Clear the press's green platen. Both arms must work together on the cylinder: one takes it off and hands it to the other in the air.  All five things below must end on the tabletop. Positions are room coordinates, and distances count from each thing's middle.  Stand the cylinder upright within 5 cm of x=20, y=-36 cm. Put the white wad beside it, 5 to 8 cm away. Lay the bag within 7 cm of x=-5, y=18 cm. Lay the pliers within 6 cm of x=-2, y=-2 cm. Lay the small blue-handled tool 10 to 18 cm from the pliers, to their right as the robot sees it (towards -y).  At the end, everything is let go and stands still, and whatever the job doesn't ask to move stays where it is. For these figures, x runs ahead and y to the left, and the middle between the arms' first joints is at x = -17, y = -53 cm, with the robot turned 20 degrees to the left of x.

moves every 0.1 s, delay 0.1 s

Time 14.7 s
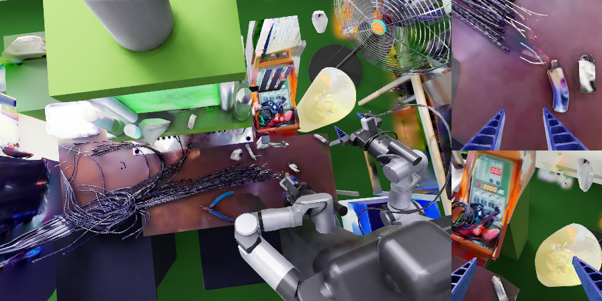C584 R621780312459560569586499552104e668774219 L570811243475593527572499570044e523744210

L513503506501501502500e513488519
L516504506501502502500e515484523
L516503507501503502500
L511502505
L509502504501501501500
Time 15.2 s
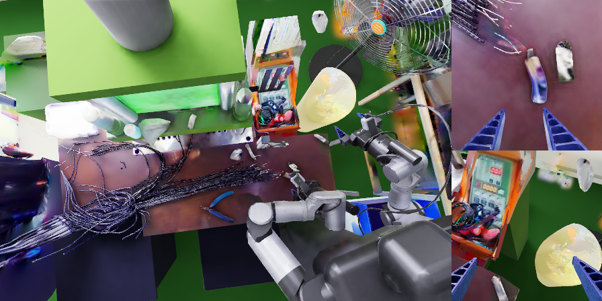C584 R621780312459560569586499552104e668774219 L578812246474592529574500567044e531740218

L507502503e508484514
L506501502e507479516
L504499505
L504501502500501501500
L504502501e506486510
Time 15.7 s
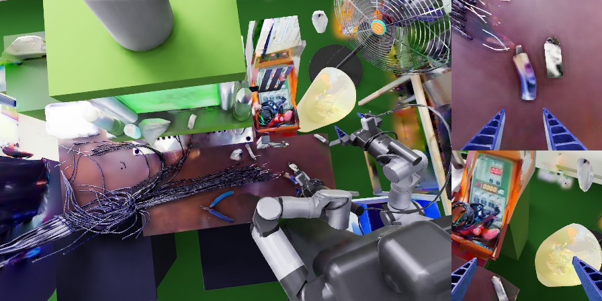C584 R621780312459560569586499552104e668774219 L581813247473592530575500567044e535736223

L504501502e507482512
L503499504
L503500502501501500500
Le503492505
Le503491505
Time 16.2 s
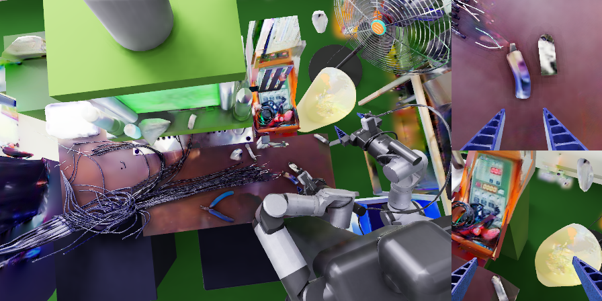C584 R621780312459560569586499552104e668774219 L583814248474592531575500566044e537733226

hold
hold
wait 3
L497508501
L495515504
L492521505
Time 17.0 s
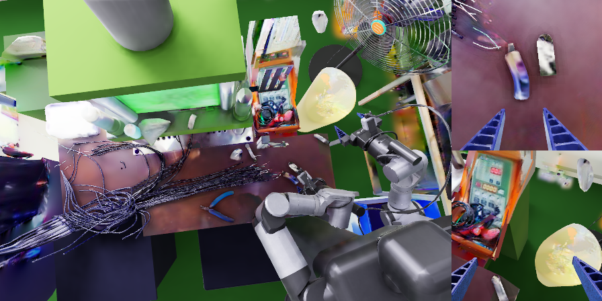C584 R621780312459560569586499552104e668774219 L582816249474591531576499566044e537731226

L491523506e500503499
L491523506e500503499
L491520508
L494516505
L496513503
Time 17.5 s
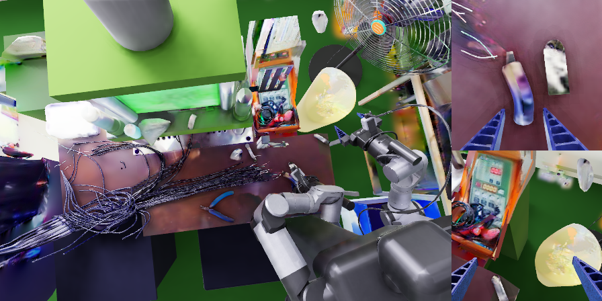C584 R621780312459560569586499552104e668774219 L578826252474591531575500566044e537734225

L498507502500500501460
L499503501500500501460
L500501500500500500472
L500501500500500500478
L500501500500500500478
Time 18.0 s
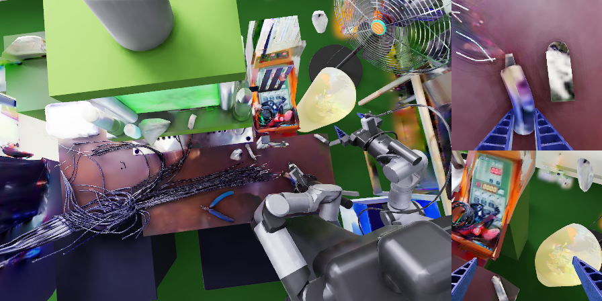C584 R621780312459560569586499552104e668774219 L578828252473591531575500566023e537734225

L499501500500500500478
L499489500
L500478500
L502471502
L501472502
L501483502
L501494501
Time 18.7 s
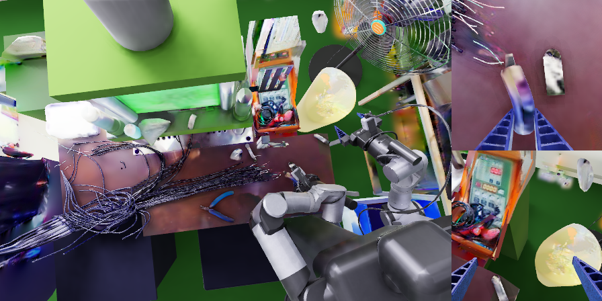C584 R621780312459560569586499552104e668774219 L578817253473591531575500566023e535729226

hold
hold
hold
L491500495
L481500489500502500490
L475501483
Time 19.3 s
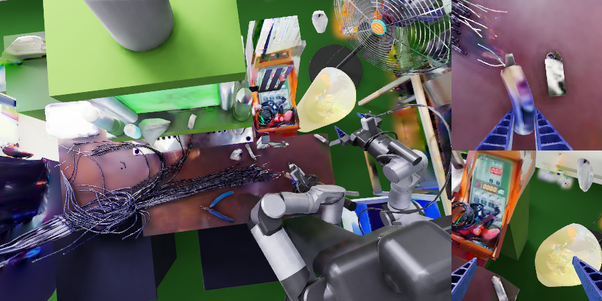C584 R621780312459560569586499552104e668774219 L574817251473591531576500565023e531728224

L475501480499503500490
L474502480
L473502480499503500490
L473502479
L474502479500502499490
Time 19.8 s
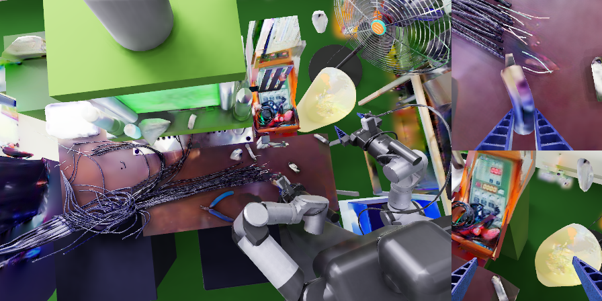C584 R621780312459560569586499552104e668774219 L558817240474591532578500562023e516725214

L474502480500503499490e471502470
L473502479499503500490e471503466
L474502479
L474501480499502500490
L473501479499503500490
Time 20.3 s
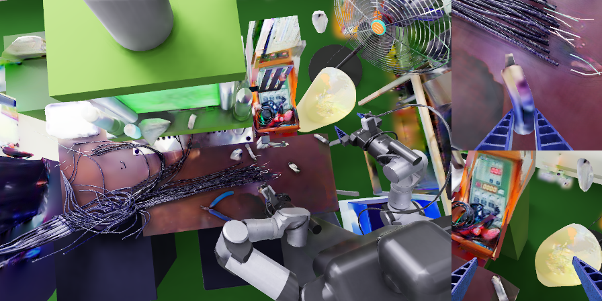C584 R621780312459560569586499552104e668774219 L545818232475591533580500559023e504723200

L473501479499503500490e477495457
L474503479e480497454
L477504481500501499490
L486503488
L491509491
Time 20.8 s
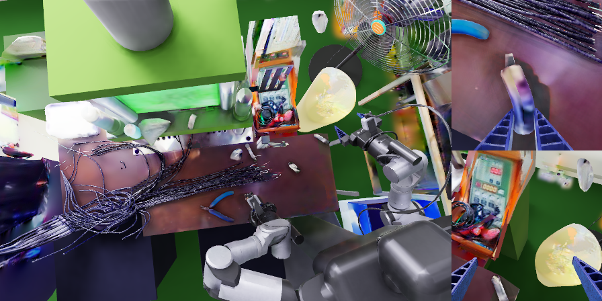C584 R621780312459560569586499552104e668774219 L532818223476591534582500557023e495719183

L494513494
L491514493e498509483
L493511495499501500490e498509483
L495507497
L498506499
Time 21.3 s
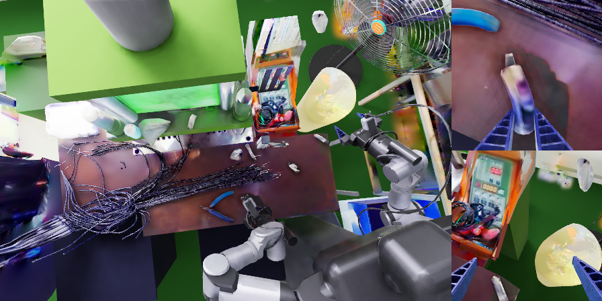C584 R621780312459560569586499552104e668774219 L529824220477591534583500556023e495721178

L499507500
L500507499
L500506499
L501506499
L500506499e501507495
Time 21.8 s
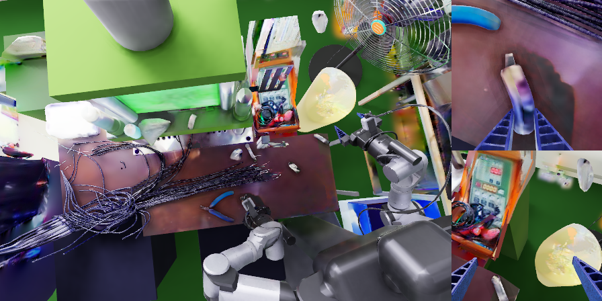C584 R621780312459560569586499552104e668774219 L529826221477591534583500555023e495723177

L500506499e501507494
L500504500
L501502501
hold
hold
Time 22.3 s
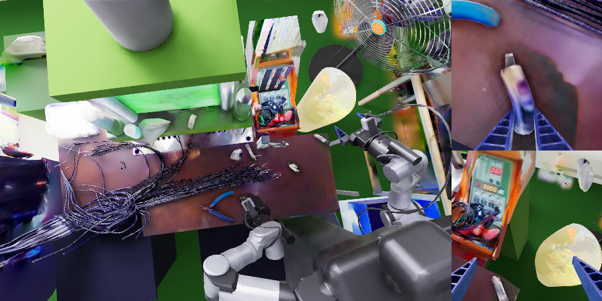C584 R621780312459560569586499552104e668774219 L529828220477591534583500556023e495725176

hold
hold
L500500500500500500522
L500500500500500500522
L500500500500500500517
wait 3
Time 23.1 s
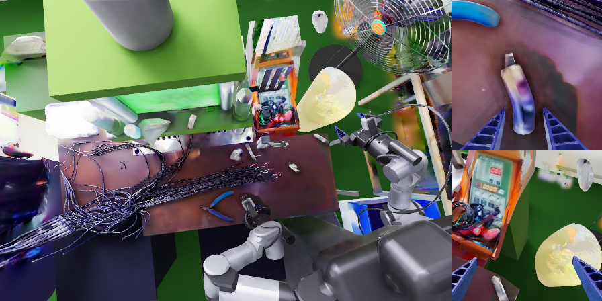C584 R621780312459560569586499552104e668774219 L529827220477591534583500556044e495722175

hold
L502489498
L503477495
L500468500501500500527
L495464505502500501527
L487470514503499502515
L483478519503499502500
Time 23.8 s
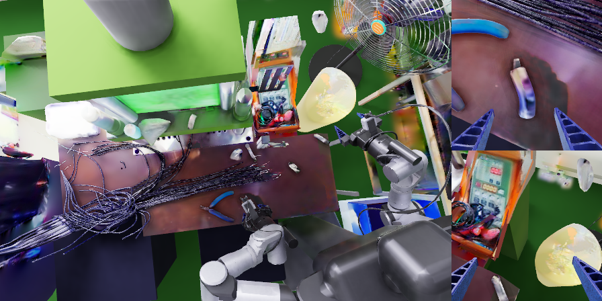C584 R621780312459560569586499552104e668774219 L526814221476591535583501556070e493715173

L480481522504499503500
L478482523504498503500e499489493
L478483522504498503500e499489492
L477483521504498503500
L477482520503499503500
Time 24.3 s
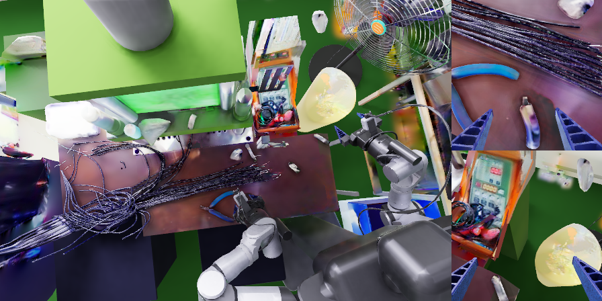C584 R621780312459560569586499552104e668774219 L516805232470587540581501558070e492708171

L476481521504498503500
L477481520504498503500
L477481519503499503500
L477480519504498502500
L476480519504498502500
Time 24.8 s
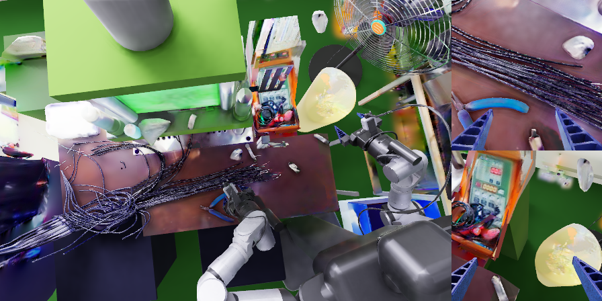C584 R621780312459560569586499552104e668774219 L504796242466583544580501560070e492702169

L476479519504498503500
L475478520504498503500
L470473522504498504500
L465468525505497504500
L463465526506497504500
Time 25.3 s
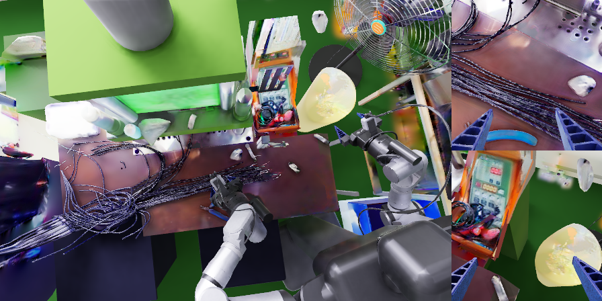C584 R621780312459560569586499552104e668774219 L488782254459577549578502563070e493696167

L462464525506498504500
L462464523505498504500
L462463523505497504500e500499499
L462463522506497504500e500501501
L462464520505496504500
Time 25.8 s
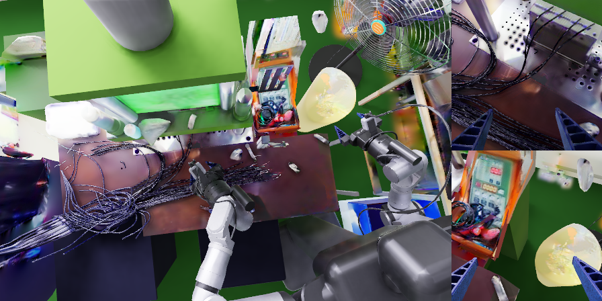C584 R621780312459560569586499552104e668774219 L470765264452570554576502565070e493694167

L463464519505497503500
L464461520506498503500
L462461518505497504500
L463461518505497504500
L463461517505497503500
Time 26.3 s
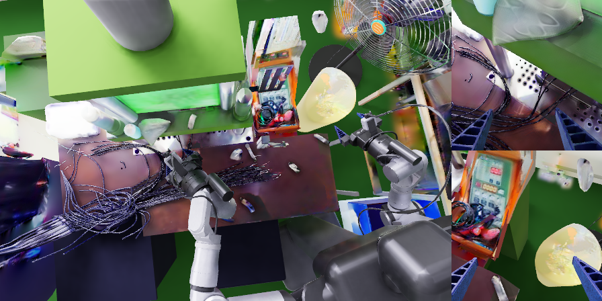C584 R621780312459560569586499552104e668774219 L449744275445561557573502569070e494693171

L463460516505497503500
L464460515505497503500
L465461514505498503500
L472468511505498502500
L478475507504498501500e502505513
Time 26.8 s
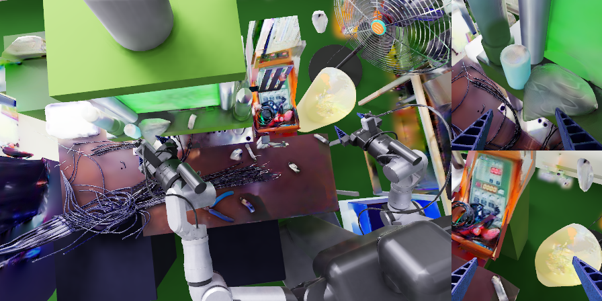C584 R621780312459560569586499552104e668774219 L433727281440554559571501571070e494693178

L489487504e501505508
L496497500
hold
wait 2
L495505505
L490509510
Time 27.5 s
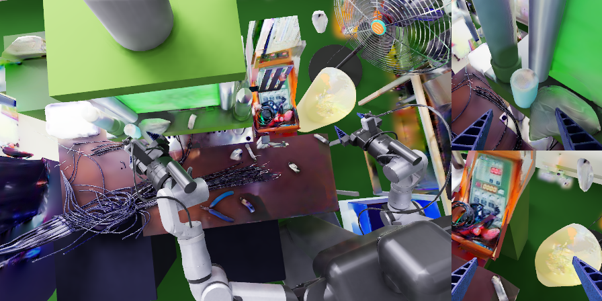C584 R621780312459560569586499552104e668774219 L429726283440553559570500571070e495695183

L486511514
L484511514
L484511514
L484510513
L488507510
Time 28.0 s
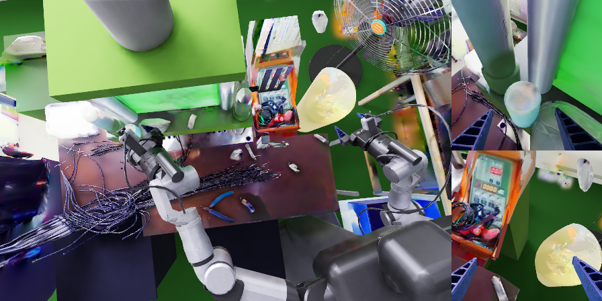C584 R621780312459560569586499552104e668774219 L422732291440554559571501571070e498699193

L490504507
L495501504501499500460
L498499501501499500460
L499498500500500500460
L500498500500500500460
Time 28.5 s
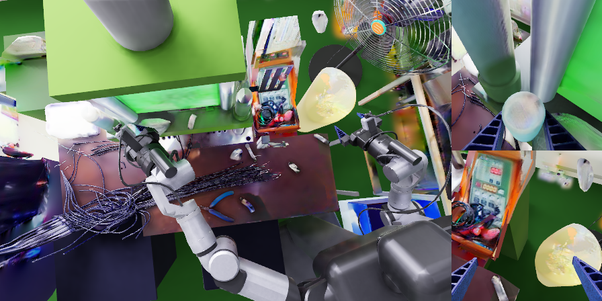C584 R621780312459560569586499552104e668774219 L420733292440554559570500571041e500700198

L500498501501500500461
L500498501501500501461
L501490498
L502483495
L502478495
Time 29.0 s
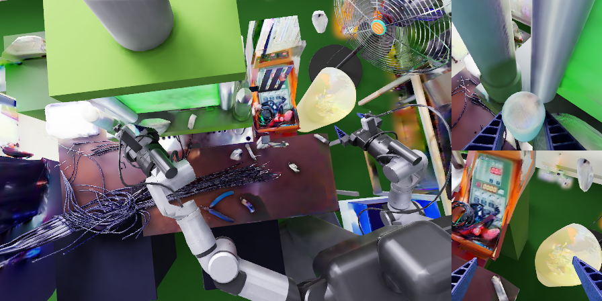C584 R621780312459560569586499552104e668774219 L421729290439553559570501572041e500699197

L503478496
L503486499
L502494500
hold
hold
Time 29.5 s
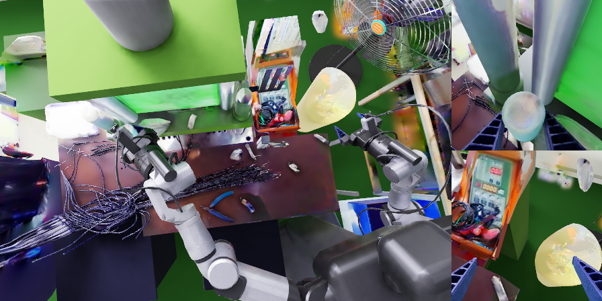C584 R621780312459560569586499552104e668774219 L422724290439553559570500571041e499696194

hold
hold
R500500500500500500471 L502500489
R500500500500500500471 L504500478
R500500500500500500483e519497506 L512499474499503500490
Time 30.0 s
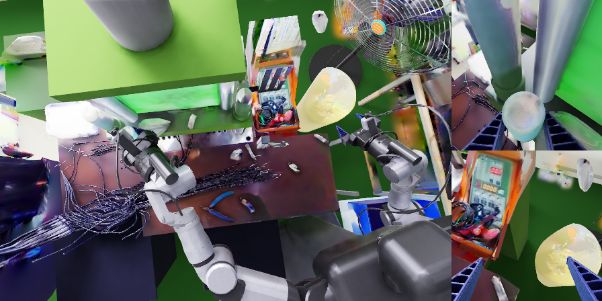C584 R620780312459560569586500551077e670774220 L423724283439553559570500572041e497695186

Re525495509 L521500476499506500490
L528499483499508500490
L533499491500510500490
Re523494509 L536498497501511500490
Re527492511 L536499498500511500490
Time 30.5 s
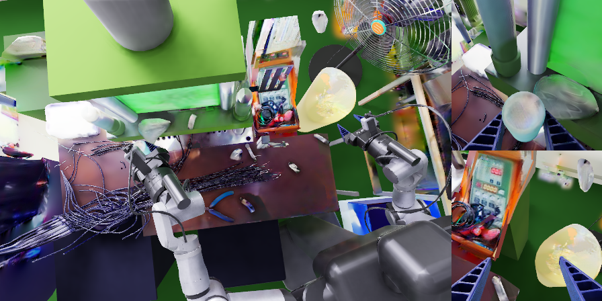C584 R620780312459560569586500551075e674773221 L436723276448553567579500562041e494691170

L537499500500511500490
L536499499500511501490
L535500499500511501490
Re517494507 L535501499500511500490
Re517494507 L535501499500511500490
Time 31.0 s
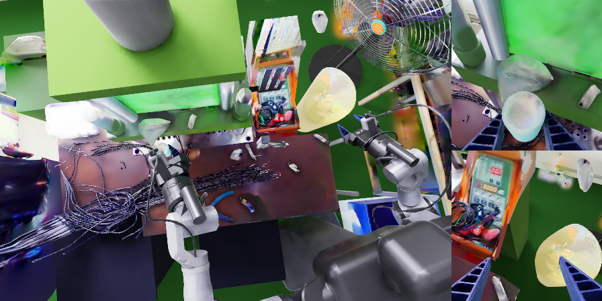C584 R620780312459560569586500551075e680771224 L456723276463553576590500544041e495687159

L535501499500511500490
R491495494500496501500 L536502499500511500490
R483490489501491502500 L535502498500511500490
R477486487502488503500 L535503498500511500490
R476484486502487503500 L534504498500511500490
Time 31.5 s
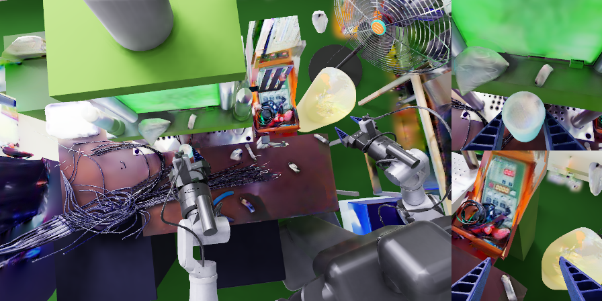C584 R614777308450559564579502561075e683770226 L472724275477553582596500527041e497684154

R476483486502486503500 L535505498500511500490
R476483486503487503500 L534505498500510500490
R476483486502487503500 L535506498500511500490
R474484484502486503500 L535506498500511500490
R477485486502487502500 L534507497500510500490
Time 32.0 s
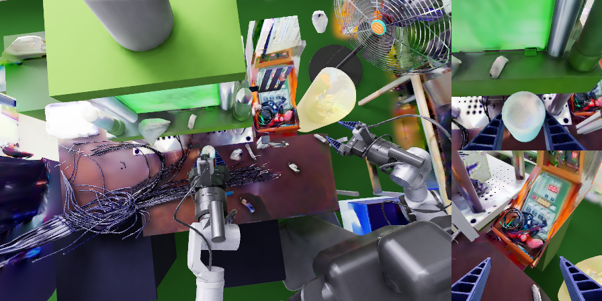C584 R599768298430552549559504581075e683768231 L492727274496553585600500505041e499682150

R476486485501487502500 L534507497500510500490
R475486485502486502500 L534507498500511500490
R475486485502486502500 L534507498500511500490
R476487485501487502500 L533508498500510500490
R476487484501487503500 L534508498500510500490
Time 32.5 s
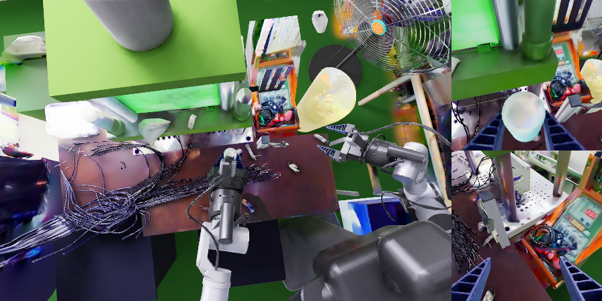C584 R587761290418547532538504592075e681766238 L508730273510553584599500488041e499682150

R476487484501487503500 L535509498500510499490
R476487485501487502500 L535509498500511499490
R476487485501486502500 L534509498500511500490
R476487485501486502500 L533509498500510500490
R476487485501487502500 L534510497500510500490
